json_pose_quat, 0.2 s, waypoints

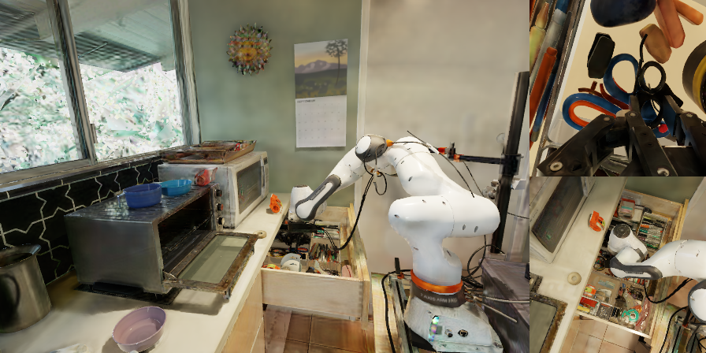R 514 -418 67, 12 2 -99, 90 43 11, 28. Camera 198 756 737, 35 -91 -22, -93 -35 -4
{"arm": {"position": [0.514, -0.418, 0.067], "rotation": [0.042, 0.534, 0.843, 0.041], "gripper": 0.028}}

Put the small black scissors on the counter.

{"arm": {"position": [0.502, -0.419, 0.101], "rotation": [0.045, 0.531, 0.845, 0.042], "gripper": 0.000}}
